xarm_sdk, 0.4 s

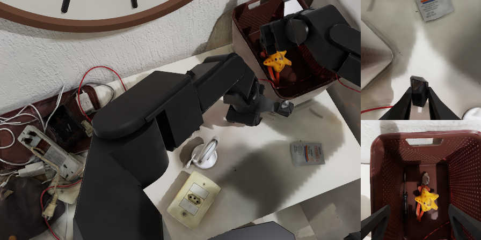R 681 -194 173, 53 4 -85, 18 -98 6, 84. L 522 -104 62, -13 -33 -93, -85 52 -6, 23. Base. Camera 237 135 834, 38 -7 -92, -19 -98 0
right.set_servo_cartesian([680.7, -193.7, 173.5, 175.7, -32.0, 12.7])
right.set_gripper_position(715)
left.set_servo_cartesian([521.7, -103.7, 62.0, -176.2, -20.7, -122.6])
left.set_gripper_position(196)
base.move(0.0, 0.0, 0.0)

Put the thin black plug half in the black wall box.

right.set_servo_cartesian([671.5, -184.1, 183.9, 175.9, -31.7, 12.3])
right.set_gripper_position(287)
left.set_servo_cartesian([541.2, -56.5, 86.8, -177.3, -19.6, -114.7])
left.set_gripper_position(108)
base.move(0.0, 0.0, -0.2)
